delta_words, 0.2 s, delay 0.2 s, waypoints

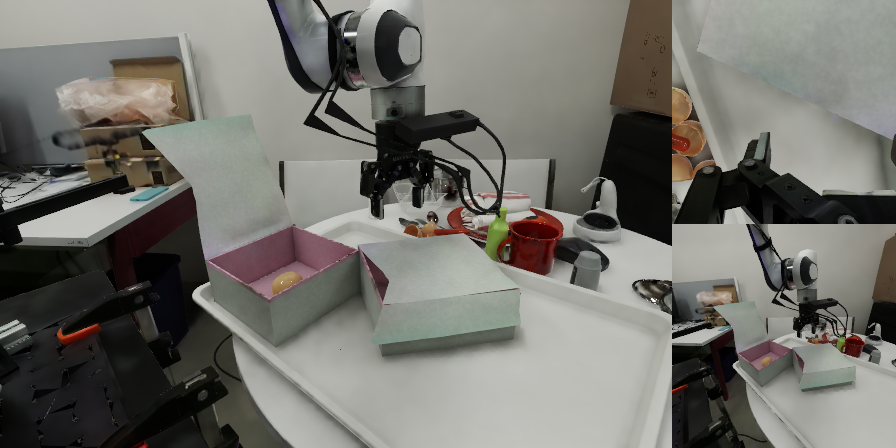R 98 247 620, 1 100 -3, -86 -1 -52, 82. Camera 390, -2 39 92, 100 6 0

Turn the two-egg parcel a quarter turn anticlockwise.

R left 9 down 10 away 9 tipaway 2 cw 2 tipleft 1 open 1
